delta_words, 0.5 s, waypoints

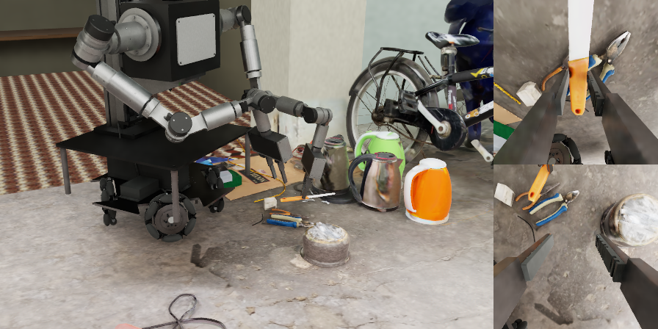R 110 684 1750, 28 94 20, 60 -1 -80, 46. L 210 814 1913, -22 98 0, 10 2 -100, 20. Base. Camera 919, 0 34 94, 100 0 0

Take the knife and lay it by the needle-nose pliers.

R right 0 open 1 L right 15 down 44 away 68 cw 22 tipleft 4 close 20 B500500500
